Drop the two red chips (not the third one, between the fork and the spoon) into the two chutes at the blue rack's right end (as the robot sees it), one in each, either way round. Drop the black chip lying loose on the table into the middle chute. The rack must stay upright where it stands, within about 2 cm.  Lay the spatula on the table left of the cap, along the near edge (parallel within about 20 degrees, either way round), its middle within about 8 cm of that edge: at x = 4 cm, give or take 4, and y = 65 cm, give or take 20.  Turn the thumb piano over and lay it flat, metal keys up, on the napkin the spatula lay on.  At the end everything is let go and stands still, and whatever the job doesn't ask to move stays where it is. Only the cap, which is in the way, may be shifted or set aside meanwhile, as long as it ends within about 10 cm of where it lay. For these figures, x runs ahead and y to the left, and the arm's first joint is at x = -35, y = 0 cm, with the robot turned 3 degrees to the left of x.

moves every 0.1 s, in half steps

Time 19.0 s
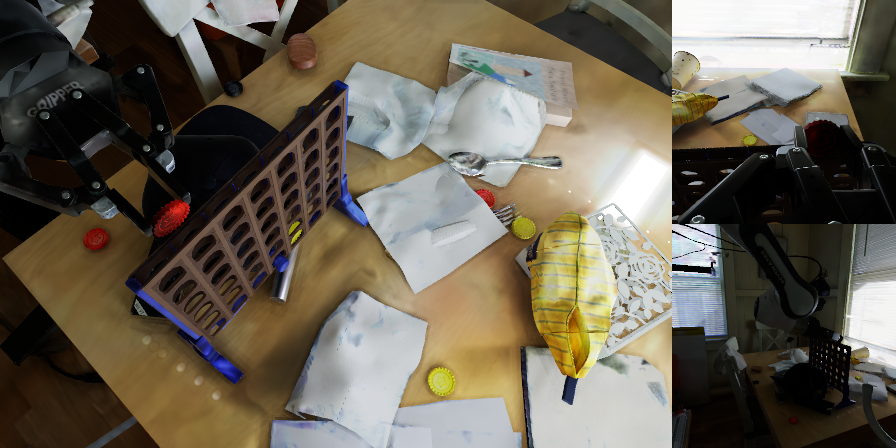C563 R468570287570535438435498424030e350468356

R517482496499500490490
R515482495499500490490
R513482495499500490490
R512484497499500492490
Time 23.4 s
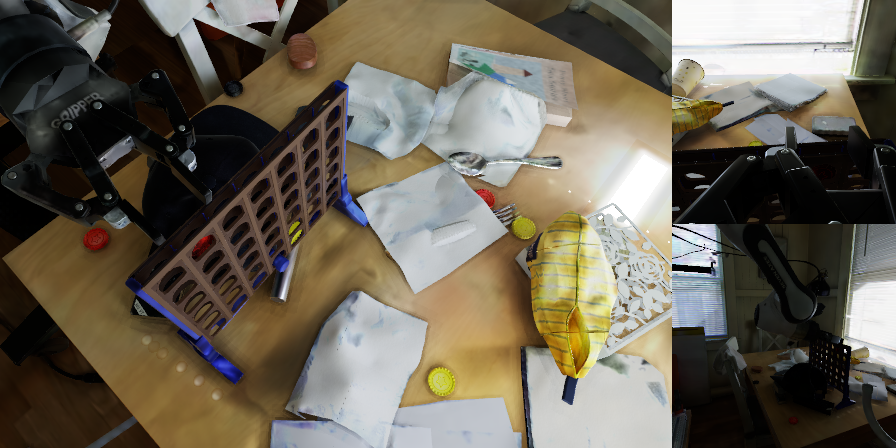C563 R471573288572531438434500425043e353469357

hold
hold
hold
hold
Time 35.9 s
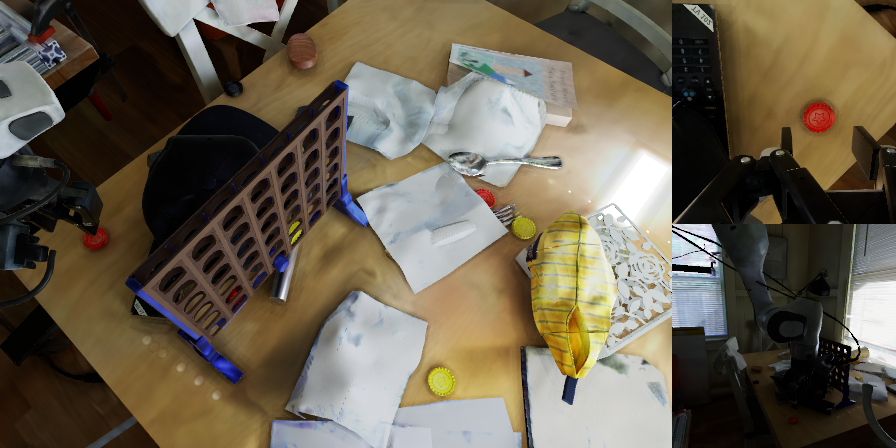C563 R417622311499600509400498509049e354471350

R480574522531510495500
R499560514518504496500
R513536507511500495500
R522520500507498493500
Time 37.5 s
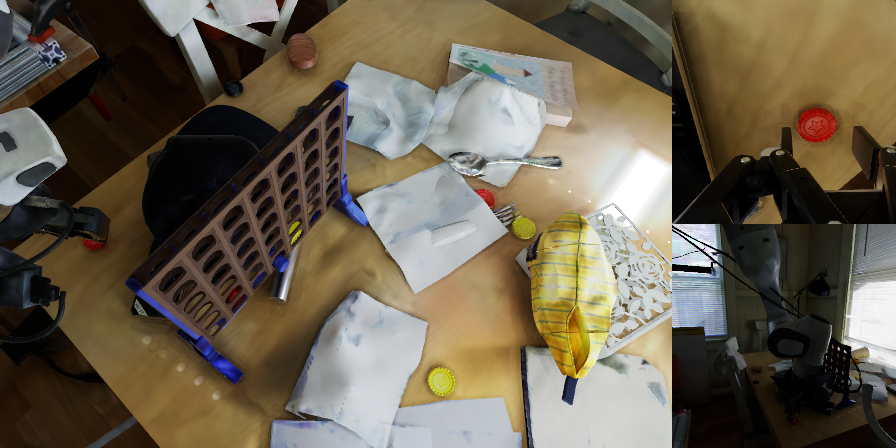C563 R415632313502598521401500512049e360475344

hold
R498514504
R499530506
R497536506
R498538504
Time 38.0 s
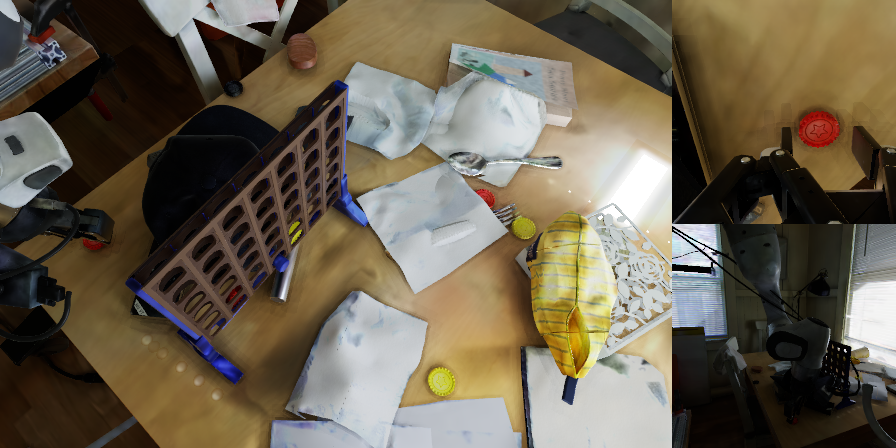C563 R415635314502598520401500512049e362477343

R498530500
R500522498
R504512496
R504508496
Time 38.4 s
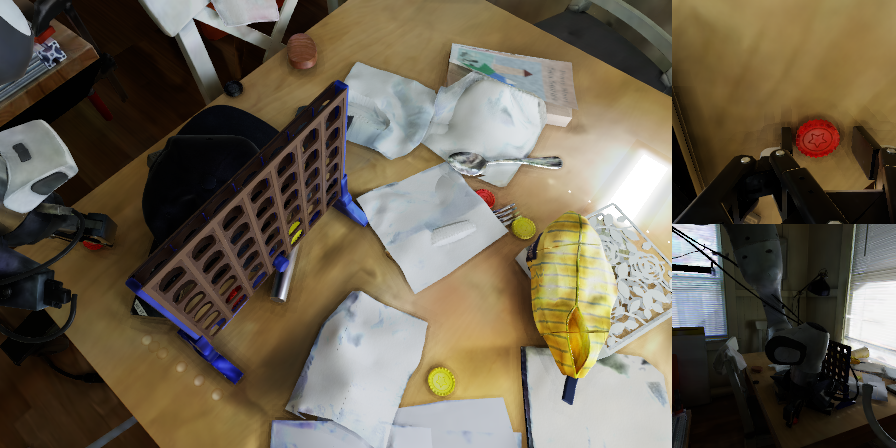C563 R415637314502598520401500512049e364478342

R504506496
R504506498
R502506498500500502460
R502504498500500502460
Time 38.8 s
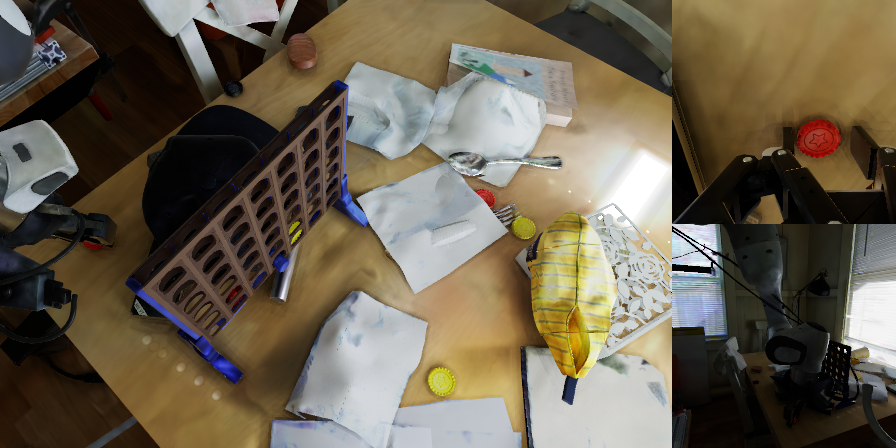C563 R415637314502598520401500512042e364478342

R502504498500500502460
R500506500500500502463
R496500502500500502470
R496498502500500502470
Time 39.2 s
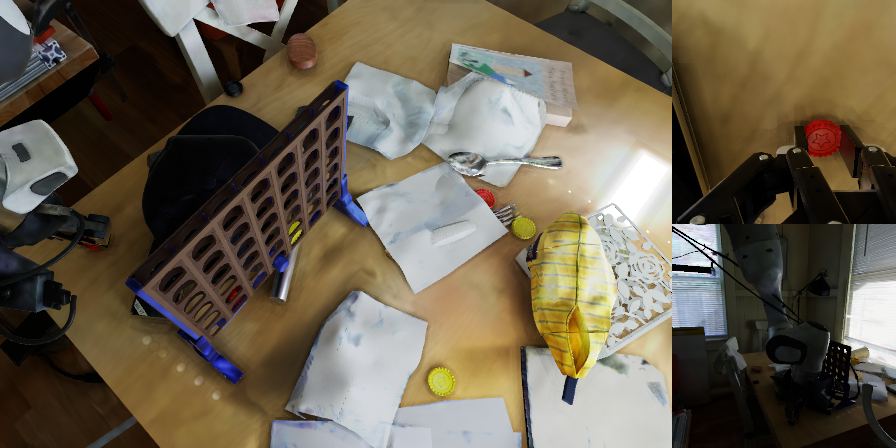C563 R416637313503598520401500512030e363478342

R496484502500500502470
R496470502
R496456502
R496444502
R494446503
R487456507
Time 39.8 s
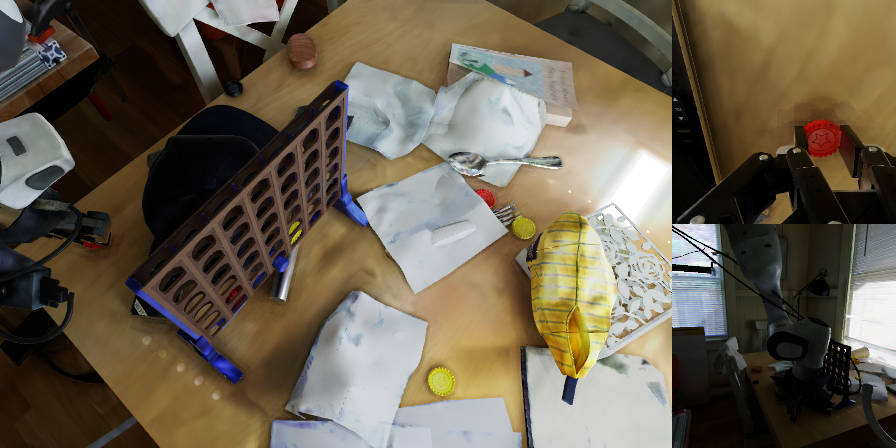C563 R417633312504598519401502511030e362477343

R483466508503502506490
R479474510503502506490
R479476510501502506490
R481476510501502506490
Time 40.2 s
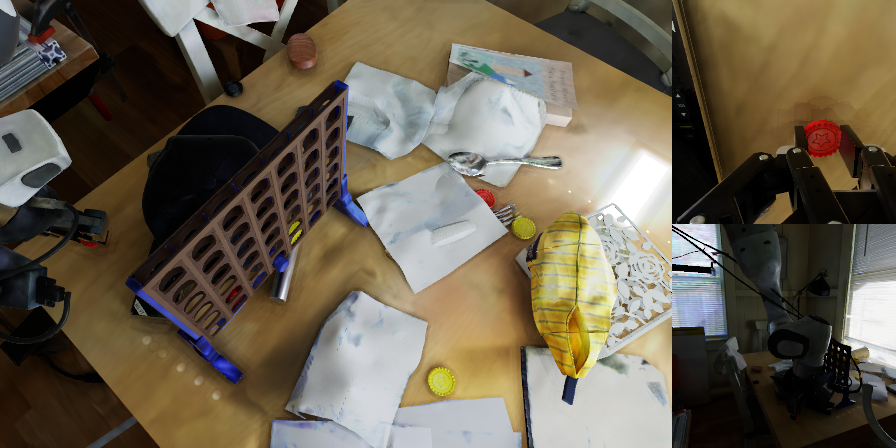C563 R417632312503598520401501512030e361476344

R485478509
R489482509
R493490507
R498496504
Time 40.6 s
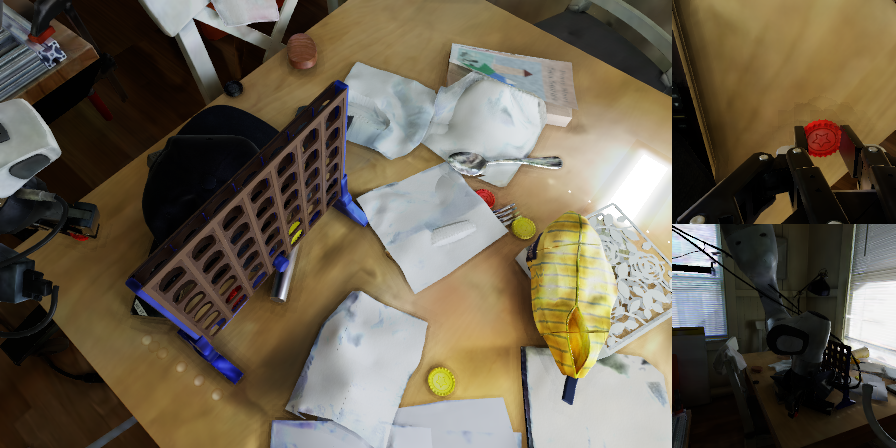C563 R415629313502598520401499512030e358474345

hold
R502504498
R502504496
R502504496
R502504498
R502504498
R502504498
R502504498
R502504498
R517486488488492501490
R532468477476486502490
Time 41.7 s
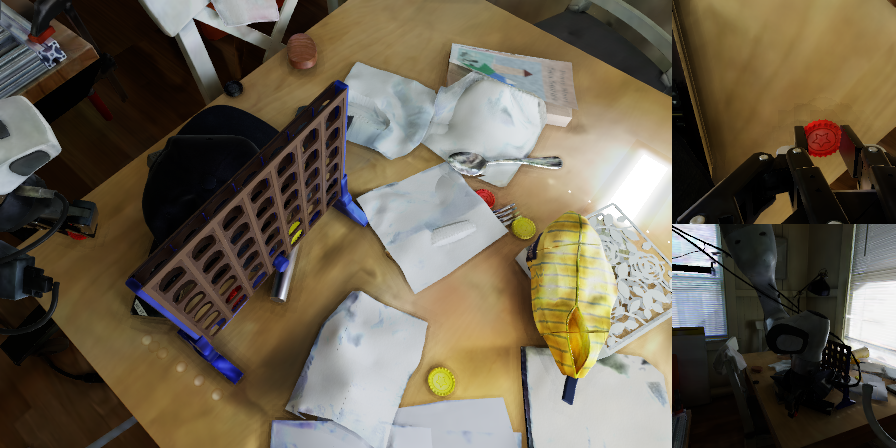C563 R415629313500598518400498510030e358473346

R558440463460478500490
R577414455446472497490
R585398454438470492490
R585390456437468488490
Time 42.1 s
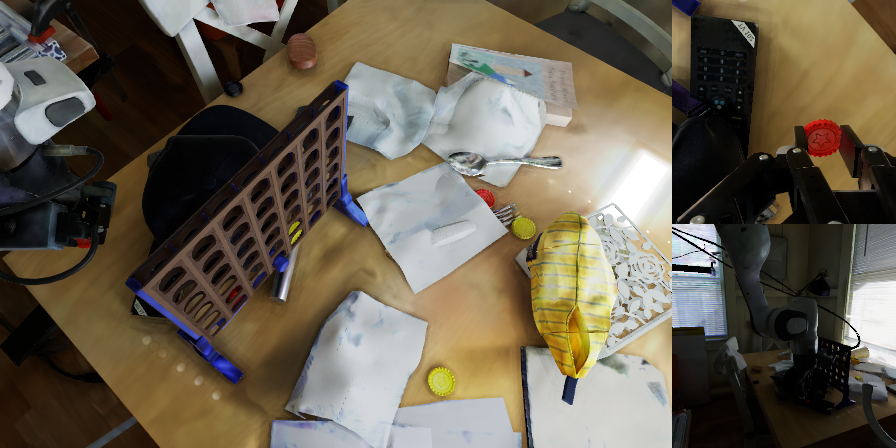C563 R425618305497599490400496494030e356471352

R582390458437468482490
R580392460440468478490
R578394461442466474490
R578394463444466472490
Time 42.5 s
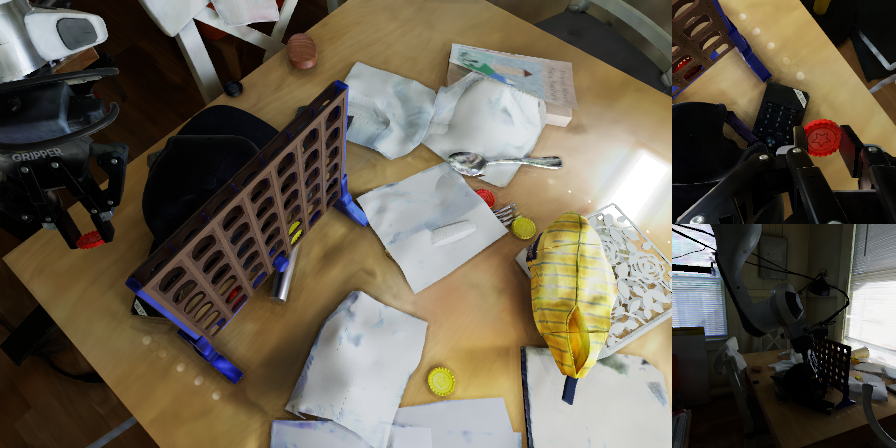C563 R436602297510590457403499476030e350468355

R578394467447464469490
R579394470447462469490
R579396472449458467490
R577396473451458467490
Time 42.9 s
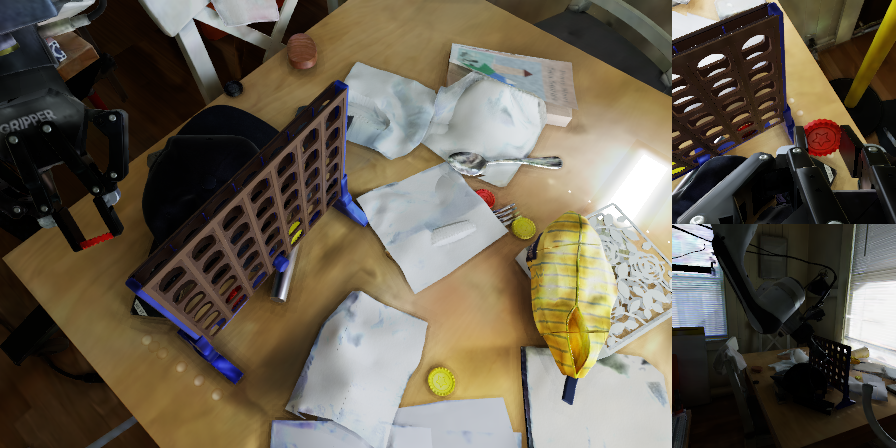C563 R447587290533569436411502455030e346467356

R575398471453456467490
R575398469455456467490
R575410469459456470490
R571424469464458474490
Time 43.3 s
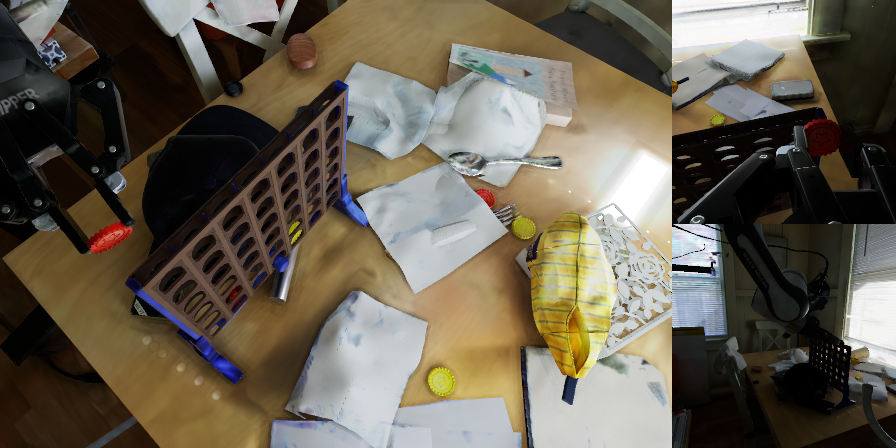C563 R458571284559544433424501435030e345466356

R558460478476470482490
R544494480487482491490
R529520487496492498490
R521530490
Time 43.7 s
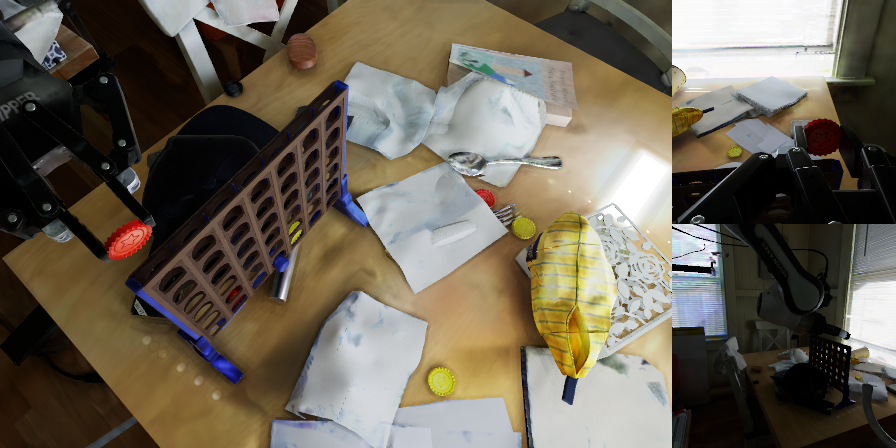C563 R465566280569533436432500427030e347467356

R513528495
R508522499
R504518500
R502514502
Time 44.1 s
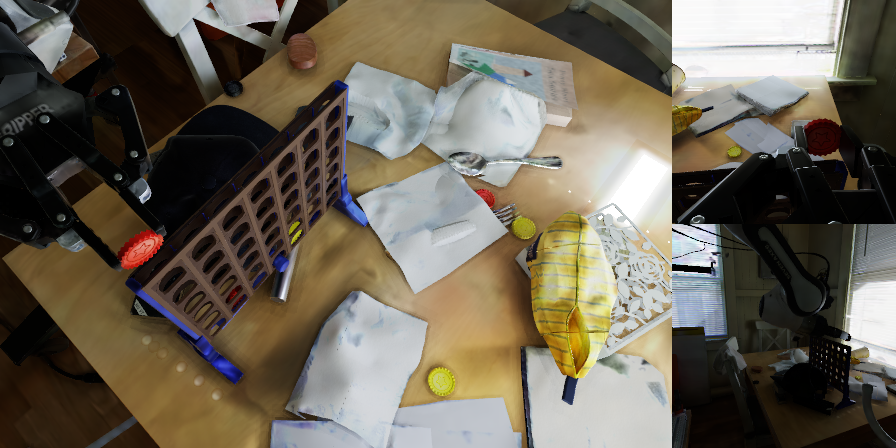C563 R466568280569534436432499427030e349468356

R502514502
R502514502
R502512502
R502510502
R502506502
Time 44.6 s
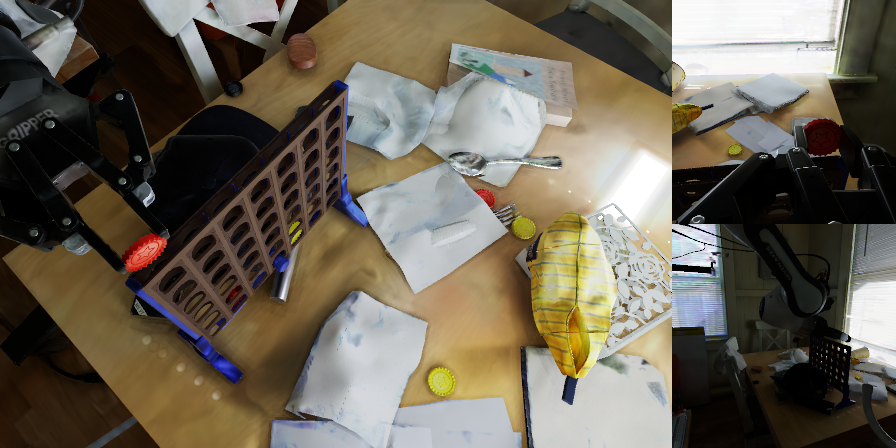C563 R466569280569534436432500427030e350468355

hold
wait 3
R493504505
R489506507
R489508507
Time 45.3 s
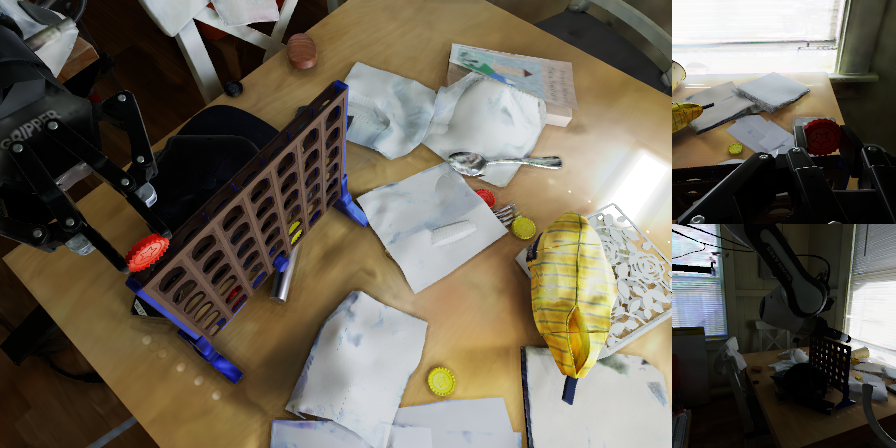C563 R466570280569534436432500427030e351468355

R489510507
R491510505
R492508503
R494506503
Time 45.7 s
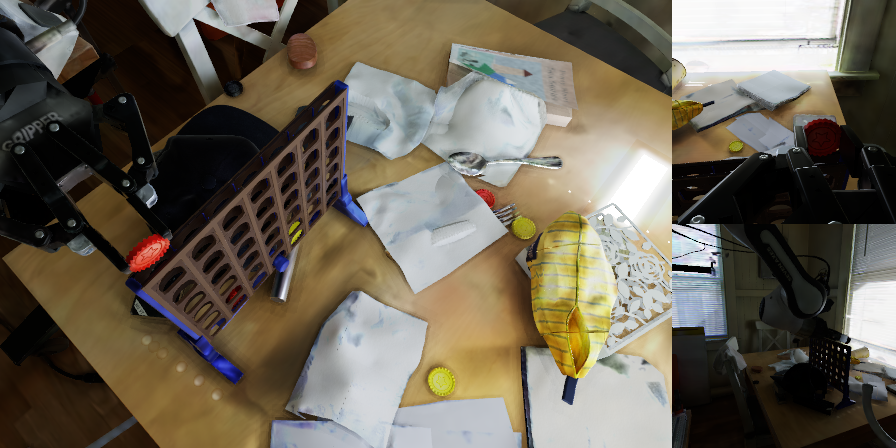C563 R466570280569535436432500427030e351468355

R494504503
R494502503
R494502503
R494502503
R494502501
R496498502
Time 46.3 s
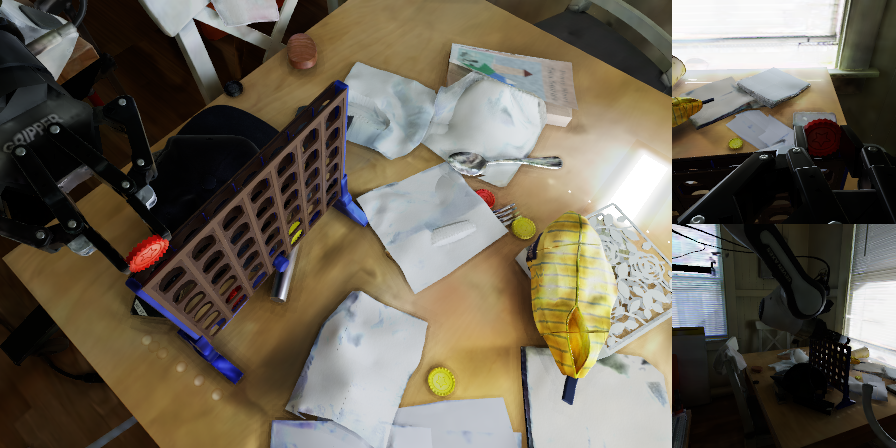C563 R465571280569535436432500427030e351468355

R498496502
R498496500
R498494500
R498494500
R498494500
R498494500
R498496500
hold
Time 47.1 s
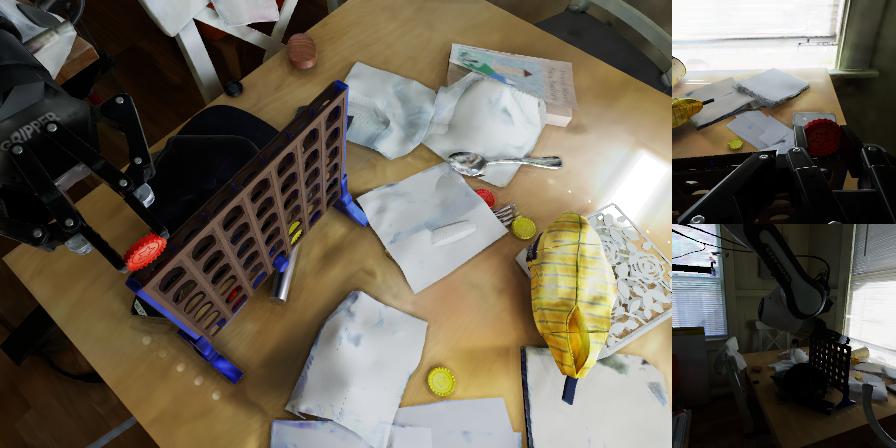C563 R465571281569535436432500427030e350468355

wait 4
R502502500
R504502500
R504504500
R504506498
R502508498
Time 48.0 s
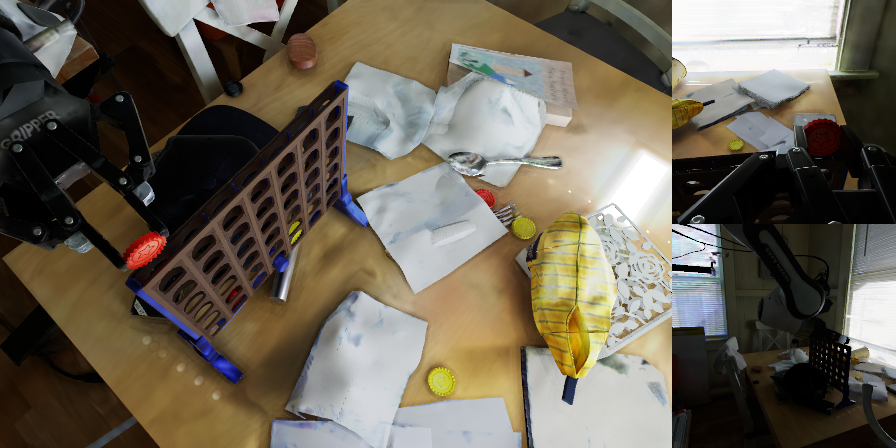C563 R465571281569535436432500427030e350468356

R502512498
R502514498
R502516498
R504514498
R504512496
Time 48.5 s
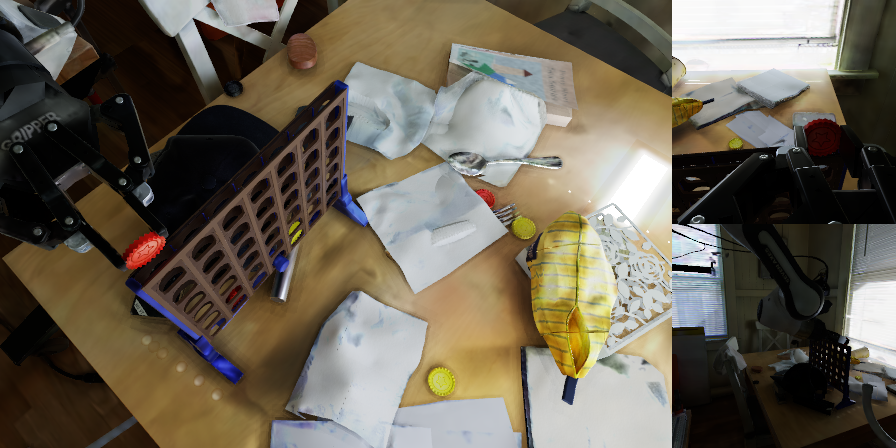C563 R465571281569535436432500427030e350468356

R504512496
R504510496
R506510497
R506510497
R506508497
R504508496
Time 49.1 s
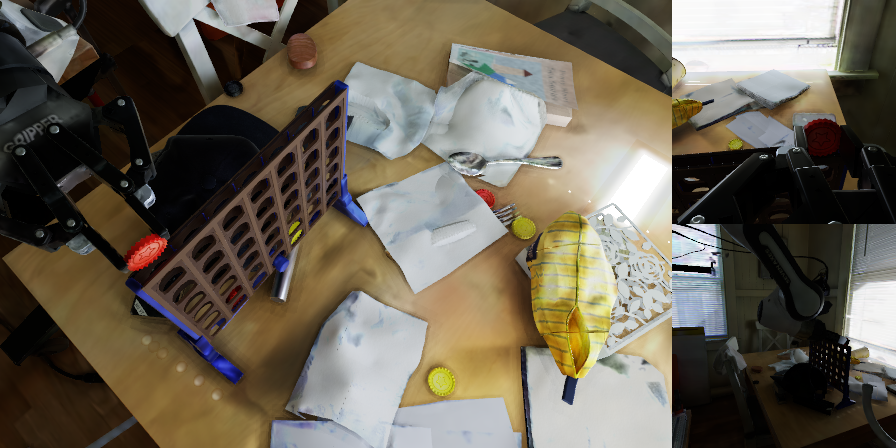C563 R465572281569534436432500427030e351468355

R504508498
R502508498
hold
R504494500
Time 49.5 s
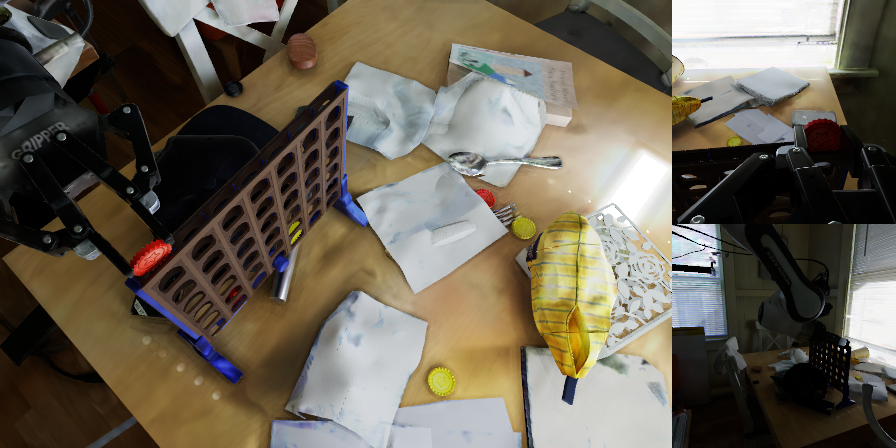C563 R465573280569535436432500427030e352469355

R502494500
R500496502
hold
hold
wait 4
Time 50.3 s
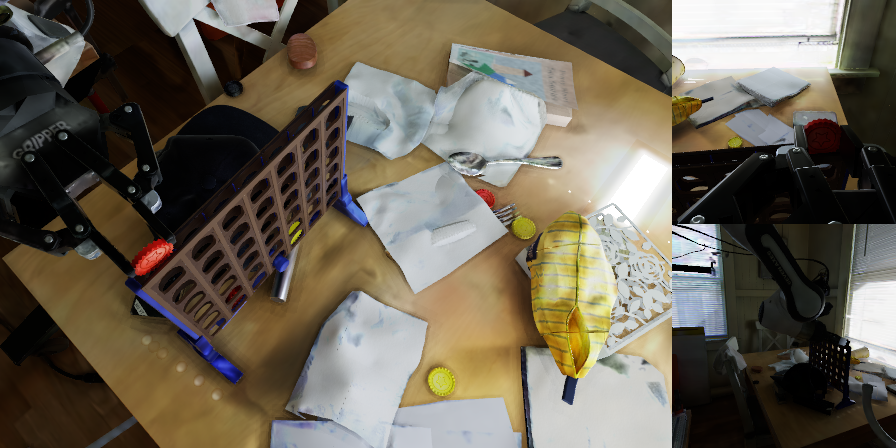C563 R466573281569535436432500427030e352469355

R498496500502500500514
R498496500500500500513
R498496500500500500513
R498498502500500500508
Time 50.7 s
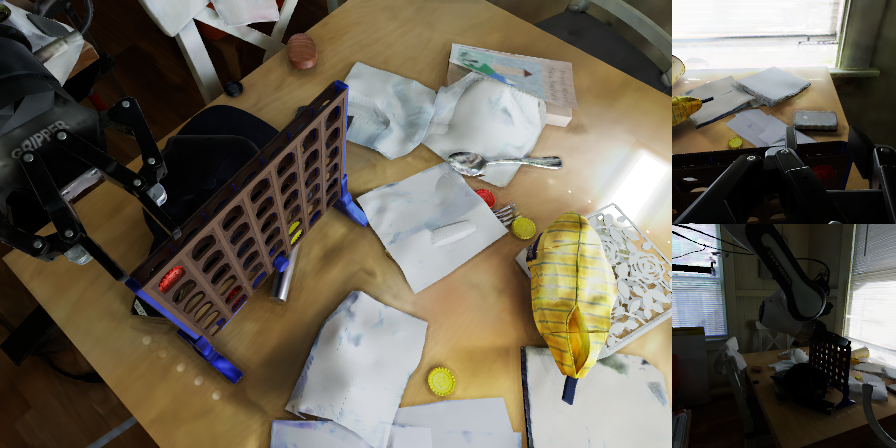C563 R466573280569535436432500427043e352469355

hold
hold
hold
hold
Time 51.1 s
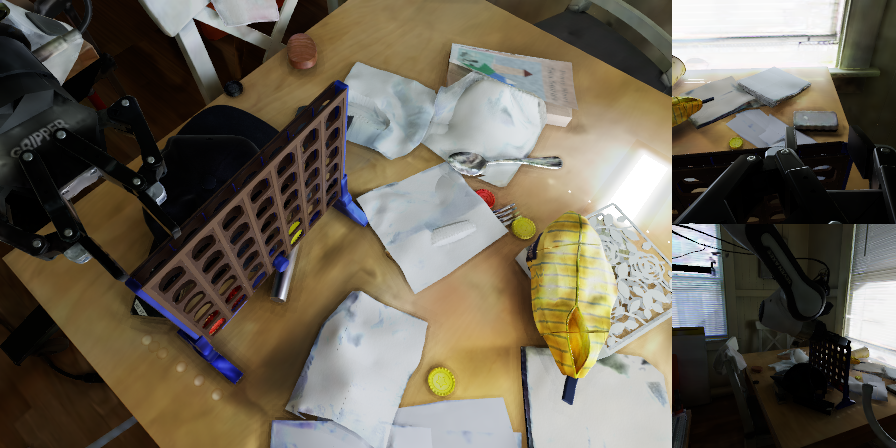C563 R466573280569535436432500427043e352469355

hold
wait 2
R491484513
R485466527502500502500
R481488569511506511500
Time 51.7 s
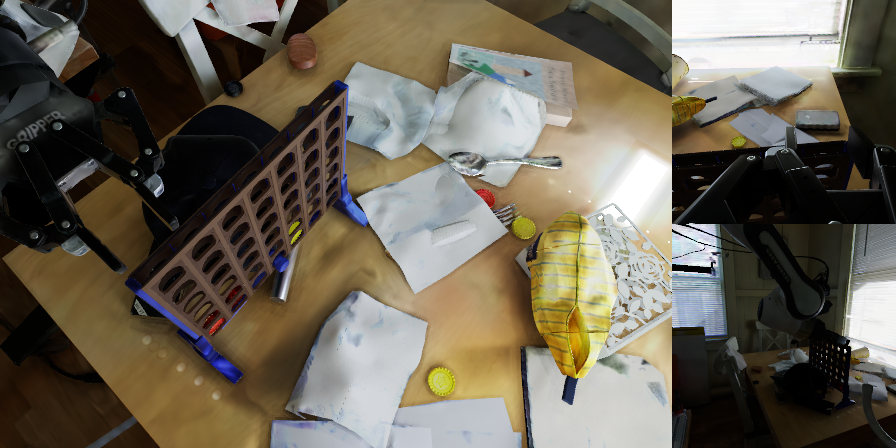C563 R465571283569536437432501427043e350468356

R478516606518510520500
R482550641524514526500
R487574655525514531500
R489590656529514535500
